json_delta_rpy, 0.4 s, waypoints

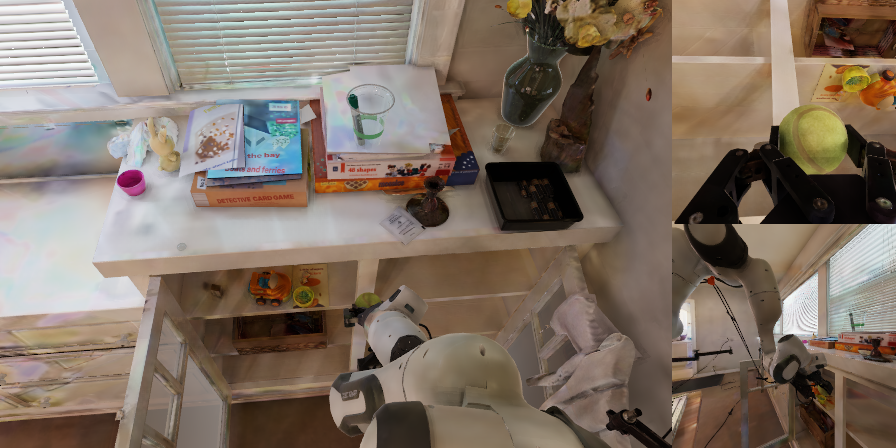R 623 -225 221, 63 -10 -77, 20 98 3, 63. Camera 229 1 1135, 56 -21 -80, -33 -94 1

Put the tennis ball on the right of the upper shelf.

{"arm": {"position": {"x": -14.1, "y": -119.8, "z": -100.7}, "rotation": {"roll": -1.3, "pitch": 0.3, "yaw": -3.5}, "grip": 0.26}}
